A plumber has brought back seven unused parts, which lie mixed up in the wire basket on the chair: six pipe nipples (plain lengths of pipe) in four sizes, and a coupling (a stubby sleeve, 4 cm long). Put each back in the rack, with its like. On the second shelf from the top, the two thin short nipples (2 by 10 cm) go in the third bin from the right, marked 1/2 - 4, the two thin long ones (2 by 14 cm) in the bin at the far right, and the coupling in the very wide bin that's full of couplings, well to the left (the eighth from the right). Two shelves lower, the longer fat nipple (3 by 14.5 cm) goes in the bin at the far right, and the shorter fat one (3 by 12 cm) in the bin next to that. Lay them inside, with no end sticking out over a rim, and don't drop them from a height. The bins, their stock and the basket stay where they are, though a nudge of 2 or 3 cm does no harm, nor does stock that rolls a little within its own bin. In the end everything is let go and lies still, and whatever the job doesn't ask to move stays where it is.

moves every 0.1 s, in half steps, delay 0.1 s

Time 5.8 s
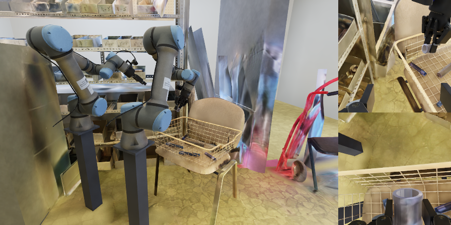C518 R512601589454589494568539561034 L458556593573564525535496406073

R381396528458534531490 L569548503510514489500
R387400527459532527490 L531524507505506495500
R391404528459528525490 L515510502
R419428521470520518490
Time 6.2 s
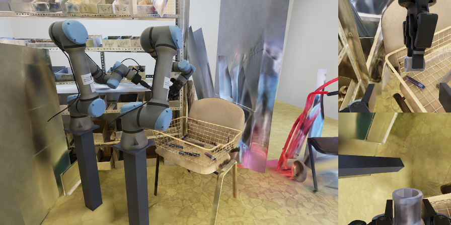C518 R491583594436576484569565533034 L469564593579557522527500404072

R442448515477514514490
R472478505489506505490
R488488503495502503490
hold
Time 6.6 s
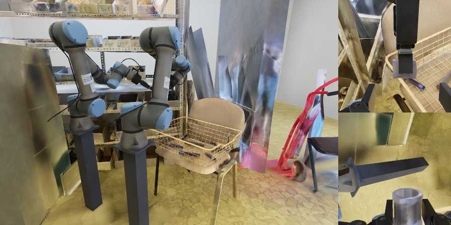C518 R481574596429568480566573518034 L469564593579557522527500404072

hold
hold
hold
L519512503500500500492
L537524509500500500492
